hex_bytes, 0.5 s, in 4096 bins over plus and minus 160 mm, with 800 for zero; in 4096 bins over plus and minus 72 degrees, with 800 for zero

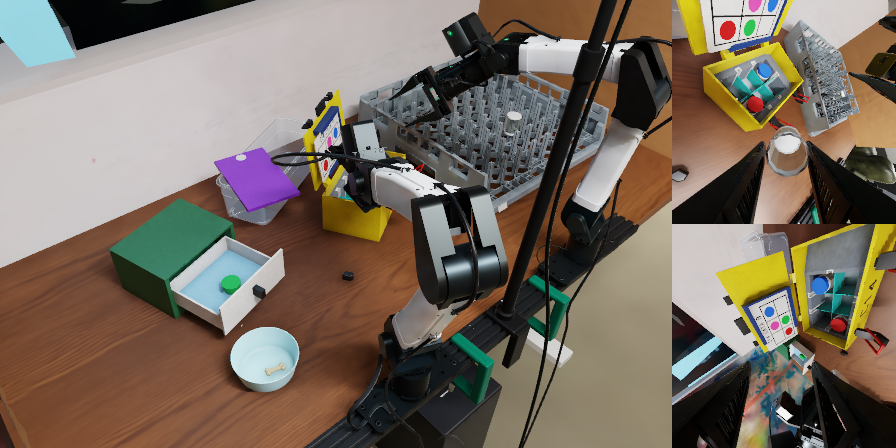R 139 617 1070, -82 57 3, 50 74 -45, 59. L 86 682 909, 21 58 78, 73 -63 27, 39. Camera 881, 0 66 75, 100 0 0

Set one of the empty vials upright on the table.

E9AACA6436A7AF274662832378F99A9865E1B32FFF
